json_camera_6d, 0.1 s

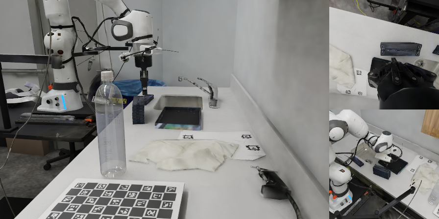R -89 -77 1176, 1 96 28, -8 -28 96, 3. Camera 387, -1 -96 -28
{"arm": {"position": [-0.089, -0.077, 1.176], "rotation": [-0.996, 0.032, -0.078, -0.084, -0.275, 0.958], "gripper": 0.003}}

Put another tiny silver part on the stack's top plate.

{"arm": {"position": [-0.114, -0.073, 1.194], "rotation": [-0.997, 0.020, -0.074, -0.077, -0.279, 0.957], "gripper": 0.000}}
